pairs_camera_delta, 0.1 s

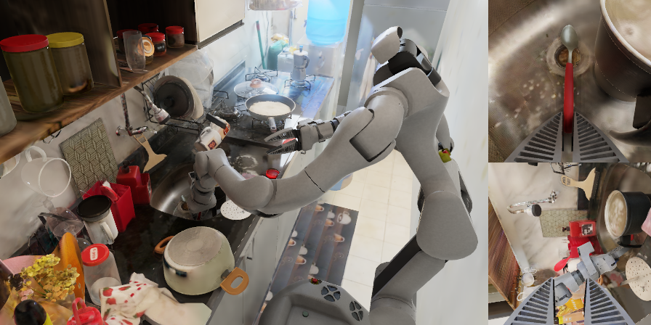R 94 -61 1367, -95 28 -14, 17 84 52, 43. L -183 216 1470, -19 56 81, 89 -26 39, 12. Camera 934, 0 -83 -56

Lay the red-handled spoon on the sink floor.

R: position x=+0 y=+0 z=+0 rotation rx=+0.1 ry=+0.0 rz=+0.0 grip=+2 | L: position x=+2 y=+1 z=+0 rotation rx=-0.4 ry=+0.2 rz=-0.1 grip=-3
